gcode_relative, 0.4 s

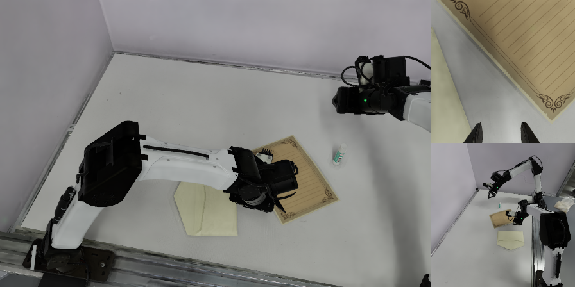R 503 -239 154, 64 24 -73, -24 96 11, 78. L 219 -20 67, 39 -12 -91, -18 -98 6, 38. Camera -215 9 863, 59 10 -80, 16 -99 0

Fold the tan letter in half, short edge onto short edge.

T1 G91 G1 X1.7 Y57.1 Z-10.4 A-2.6 B4.9 C5.5 S77.0
T2 G91 G1 X-11.2 Y-25.6 Z4.2 A-1.0 B-7.1 C-4.5 S27.1
